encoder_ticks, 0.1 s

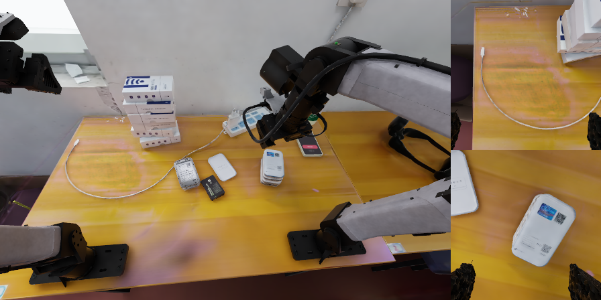R joints 33 78 73 -74 6 17, 227 -179 183, 22 2 -98, 26 -96 4, 71. L joints 12 76 99 -84 6 11, 271 353 316, 48 0 -88, -2 -100 -1, 94. Camera -90 2 553, 62 -10 -78, -8 -99 6
2428,2930,2882,1208,2117,2242,71,2179,2913,3173,1090,2114,2179,94

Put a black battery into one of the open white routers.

2486,2974,2877,1232,2125,2302,70,2179,2913,3173,1090,2114,2179,94
